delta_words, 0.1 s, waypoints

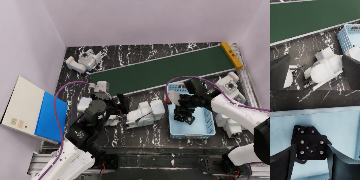R 185 887 427, -51 84 21, 10 -19 98, 53. L -110 737 410, 31 28 91, 92 -31 -22, 92. Camera 968, -4 85 52, 100 5 0

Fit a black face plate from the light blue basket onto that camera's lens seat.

R right 69 up 50 away 15 tipnear 1 cw 11 tipleft 4 close 11 L right 0
